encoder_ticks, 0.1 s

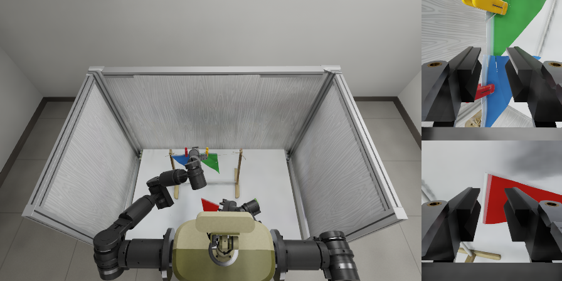R joints -96 105 61 -93 -11 68 129, 351 -11 84, 37 27 -89, -92 26 -30, 24. L joints -142 -109 155 -105 -9 130 10, 493 120 480, 58 2 -81, -80 -14 -58, 24. Camera -124 26 1543, 56 2 -83, 1 -100 -1
954,3237,2741,988,1919,2817,3517,24,431,809,3810,855,1948,3522,2164,24

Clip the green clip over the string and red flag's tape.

914,3246,2889,934,1966,2810,3583,26,433,811,3809,854,1948,3520,2165,26
